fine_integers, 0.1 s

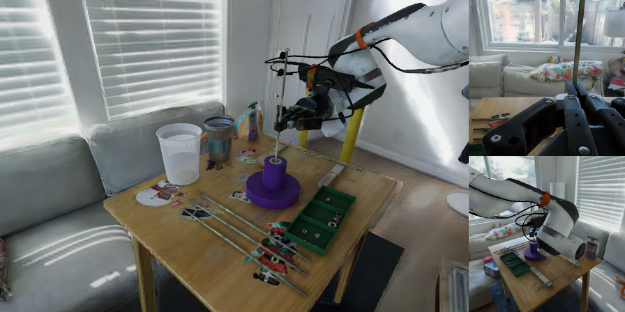R 562 -25 188, 26 97 -3, 97 -26 1, 5. Camera 380 534 424, 41 -77 -48, -88 -48 2
56166,-2452,18788,-14219,-11029,-13883,523

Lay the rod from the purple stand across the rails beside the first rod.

56160,-2447,21880,-14076,-10763,-14039,0
